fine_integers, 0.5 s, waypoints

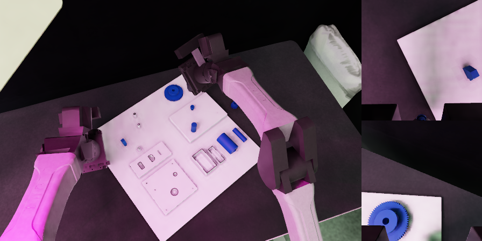R 614 -193 33, 62 27 -74, 40 -92 0, 31. L 441 145 40, 38 -3 -92, -9 -100 0, 11. Camera 144 8 757, 45 -15 -88, -31 -95 0
61381,-19284,3308,-27433,-5788,-10587,3102,44105,14465,3958,30617,-1451,6134,1051

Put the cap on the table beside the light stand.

61332,-19284,3773,-27416,-5801,-10630,3073,44184,17019,1644,30317,-2580,6290,0
